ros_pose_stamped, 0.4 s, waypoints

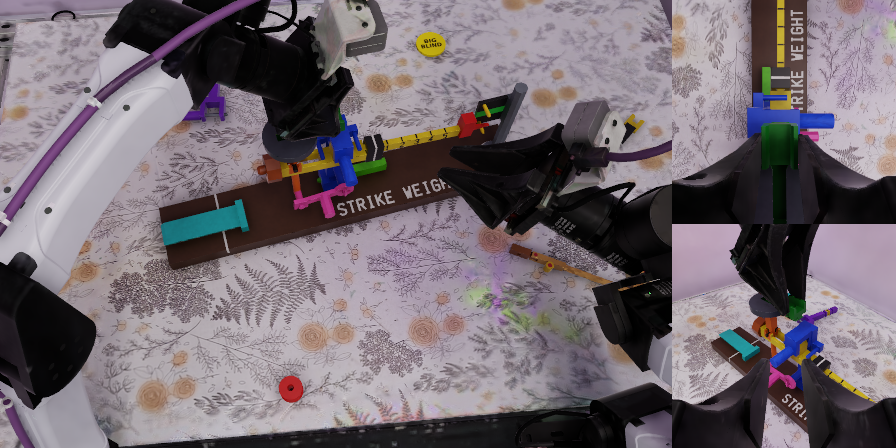R 266 -124 265, 56 81 17, 83 -56 0, 26. L 362 0 227, 15 -72 -67, -98 -19 -1, 24. Camera -47 19 813, 42 -2 -91, -7 -100 -1
right_pose: {position: {x: 0.2656, y: -0.1242, z: 0.2649}, orientation: {x: -0.571, y: -0.300, z: -0.675, w: 0.358}}
right_gripper: {position: 0.0257}
left_pose: {position: {x: 0.3620, y: -0.0002, z: 0.2268}, orientation: {x: 0.706, y: -0.581, z: 0.315, w: 0.254}}
left_gripper: {position: 0.0245}

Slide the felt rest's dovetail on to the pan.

right_pose: {position: {x: 0.2649, y: -0.1243, z: 0.2644}, orientation: {x: -0.572, y: -0.299, z: -0.675, w: 0.358}}
right_gripper: {position: 0.0258}
left_pose: {position: {x: 0.3618, y: 0.0052, z: 0.2203}, orientation: {x: 0.705, y: -0.579, z: 0.319, w: 0.258}}
left_gripper: {position: 0.0000}
